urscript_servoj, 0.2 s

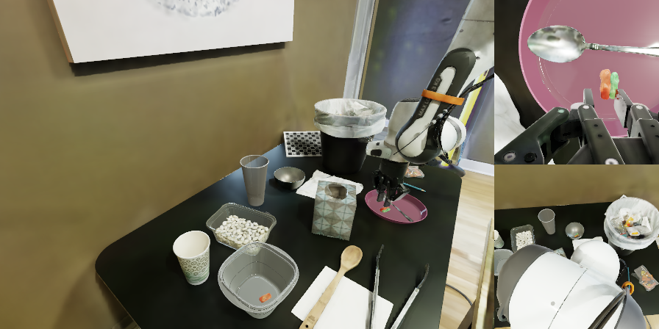R joints -36 27 4 -147 -16 175 -79, 375 -205 39, 2 -1 -100, -88 48 -2, 28. Camera 214 600 562, 63 -62 -47, -72 -70 -4
servoj([-0.6269, 0.4667, 0.0641, -2.5696, -0.2802, 3.0486, -1.3806])
rq_move(174)

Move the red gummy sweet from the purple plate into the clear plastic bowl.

servoj([-0.5874, 0.4098, 0.0534, -2.5949, -0.1284, 3.0046, -1.1225])
rq_move(123)
